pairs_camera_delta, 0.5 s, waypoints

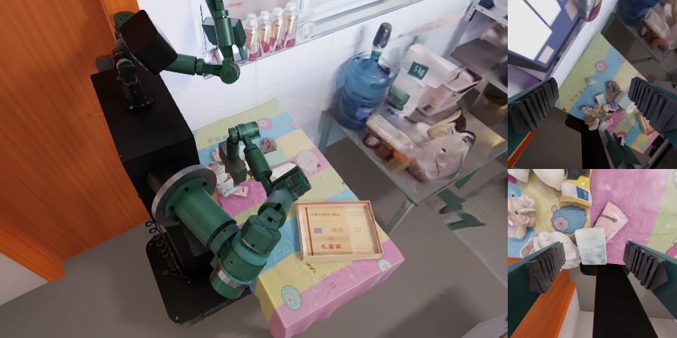R -89 35 1363, -6 51 86, 49 77 -42, 67. L -83 -473 1364, 25 46 85, 89 23 -39, 80. Camera 1230, 0 -58 -81

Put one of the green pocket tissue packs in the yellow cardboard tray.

R: position x=-3 y=+4 z=+1 rotation rx=+0.4 ry=-0.6 rz=-2.5 grip=+1 | L: position x=-1 y=-2 z=+1 rotation rx=+0.1 ry=+0.0 rz=+0.0
